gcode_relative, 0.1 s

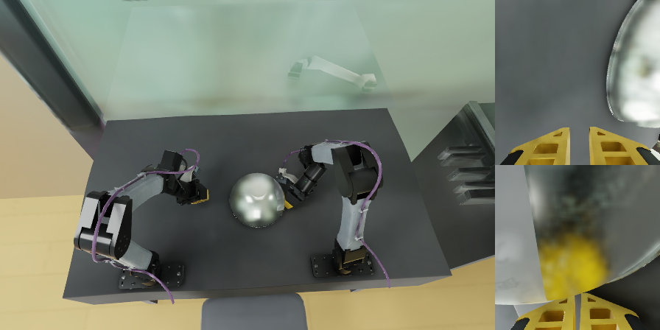R 217 -161 15, -45 55 -70, 50 -48 -71, 0. L 246 140 55, 4 -63 -78, -1 -78 63, 9. Camera -183 10 986, 51 -3 -86, -6 -100 0

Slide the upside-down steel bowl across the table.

T1 G91 G1 X-0.7 Y1.7 Z0.0 A-0.1 B0.2 C0.2 S0.0
T2 G91 G1 X-2.7 Y-1.0 Z-1.5 A-0.3 B0.3 C-0.1 S8.7
